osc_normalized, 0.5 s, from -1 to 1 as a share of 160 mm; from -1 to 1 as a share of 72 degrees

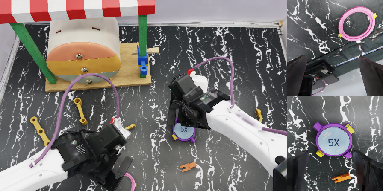R 291 -123 72, 38 -3 -93, -10 -100 -1, 78. L 110 134 92, 11 -14 -98, -49 -87 6, 89. Camera -7 10 853, 44 1 -90, 3 -100 0

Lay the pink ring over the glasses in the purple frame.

[0.000, 0.000, 0.000, 0.000, 0.000, 0.000, -0.74, -0.076, -0.228, -0.191, 0.105, 0.079, -0.054, -1.00]
